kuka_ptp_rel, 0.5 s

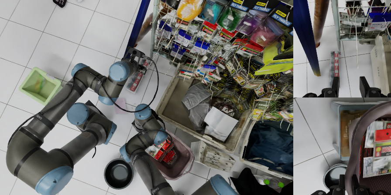R joints -9 -111 -109 -61 102 76, 157 92 430, -20 -18 -96, 8 -98 17, 13. L joints -78 -60 -137 -46 93 -4, 392 345 631, 47 14 -87, 28 -96 0, 34. Camera 125 23 1748, 15 15 -98, 70 -72 0

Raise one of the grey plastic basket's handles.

R: PTP_REL {A1 -2.87, A2 12.32, A3 -9.16, A4 8.56, A5 2.73, A6 -2.14}
R: GRIP(0.0)
L: GRIP(34.1)
